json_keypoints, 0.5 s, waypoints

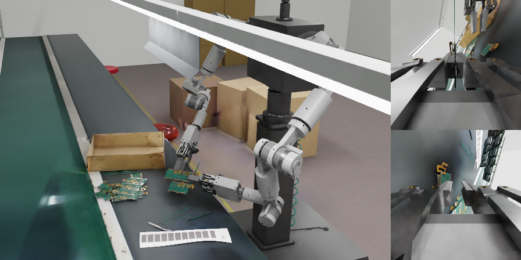R 391 -37 82, 57 58 -58, 41 41 81, 18. L 386 133 111, 64 -77 1, -39 -33 -86, 2. Camera 934 1677 917, -32 -88 -34, -94 34 0
{"right": {"points": [321.9, -106.4, 152.2, 382.6, -44.9, 66.9, 398.4, -29.2, 98.0]}, "left": {"points": [309.8, 226.0, 110.6, 381.9, 129.7, 101.9, 390.6, 137.1, 120.9]}}

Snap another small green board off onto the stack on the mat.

{"right": {"points": [343.2, -61.9, 200.7, 407.3, 4.1, 121.1, 423.3, 17.7, 155.5]}, "left": {"points": [309.1, 223.8, 110.7, 380.9, 127.5, 103.0, 388.8, 134.1, 120.2]}}
